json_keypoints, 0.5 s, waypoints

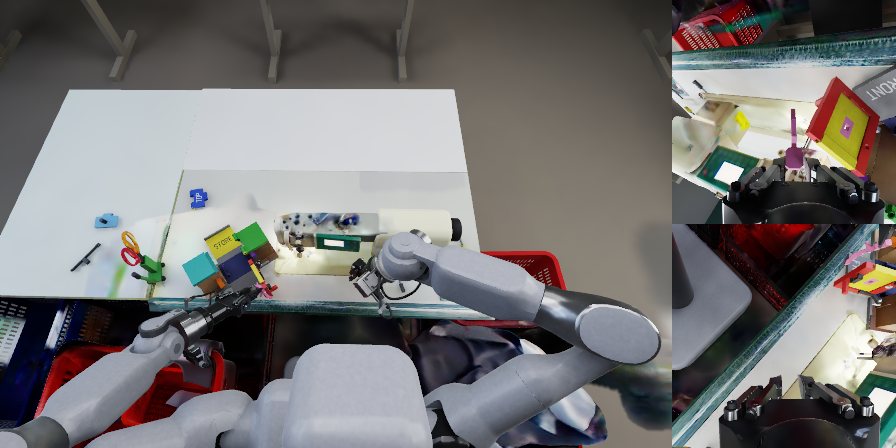R 345 -42 208, 9 33 -94, 69 66 29, 18. L 331 228 178, 61 -56 -57, 36 83 -43, 19. Camera 59 -20 1171, 43 3 -90, 2 -100 -2
{"right": {"points": [334.3, -81.3, 320.5, 331.8, -54.1, 202.2, 357.8, -29.3, 213.3]}, "left": {"points": [258.5, 294.9, 246.7, 338.2, 244.6, 169.8, 324.1, 211.9, 186.7]}}

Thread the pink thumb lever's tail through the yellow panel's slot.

{"right": {"points": [334.6, -81.1, 320.8, 332.0, -53.9, 202.5, 358.2, -29.1, 213.6]}, "left": {"points": [252.9, 295.5, 253.4, 326.3, 257.0, 166.0, 329.3, 241.2, 177.7]}}
